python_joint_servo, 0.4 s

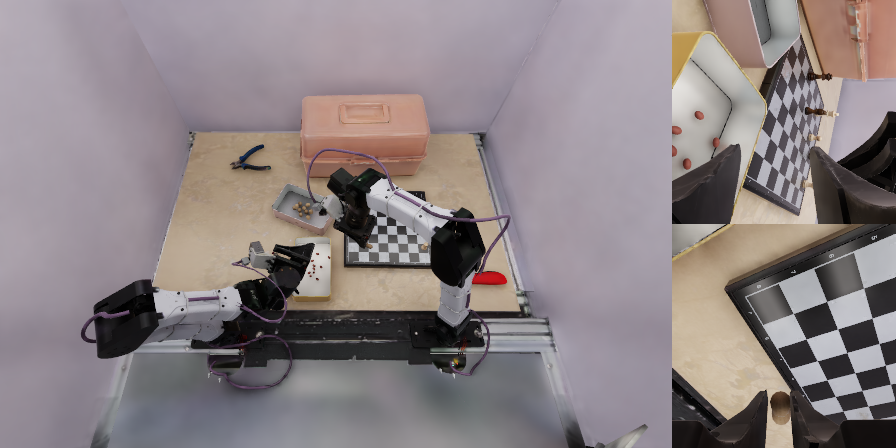R joints 43 109 92 -71 -5 -21, 243 -72 110, -4 10 -99, 90 -44 -8, 14. L joints -66 60 13 16 -51 -99, 213 88 108, 92 -19 -34, 27 -32 91, 47. Camera -161 12 962, 48 -1 -88, -1 -100 1
right.servo_j([0.752, 1.894, 1.610, -1.231, -0.086, -0.359])
right.gripper.move(0.014)
left.servo_j([-1.153, 1.043, 0.228, 0.283, -0.888, -1.732])
left.gripper.move(0.047)

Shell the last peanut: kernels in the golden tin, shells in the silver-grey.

right.servo_j([0.623, 1.740, 1.413, -0.904, -0.377, 0.426])
right.gripper.move(0.011)
left.servo_j([-1.240, 1.248, 0.190, 0.665, -1.086, -1.871])
left.gripper.move(0.048)
